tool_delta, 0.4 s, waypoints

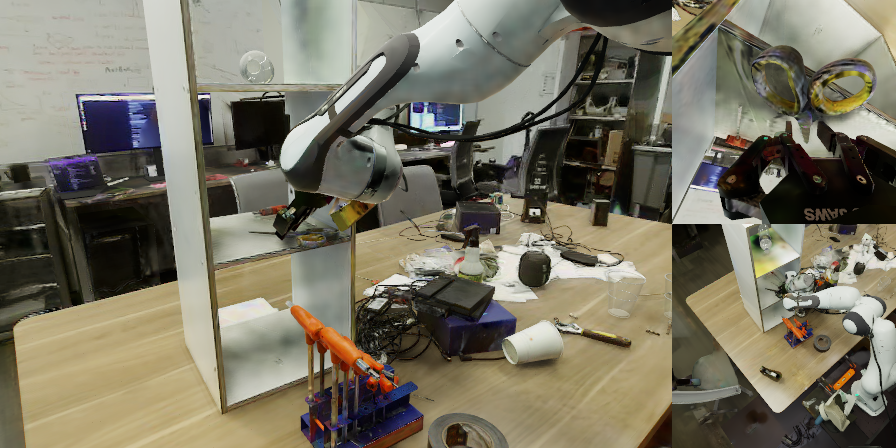R -101 265 835, -46 76 46, -52 18 -83, 35. Camera 596, 0 29 96, 100 1 0

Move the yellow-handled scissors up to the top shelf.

R499502501500500499465
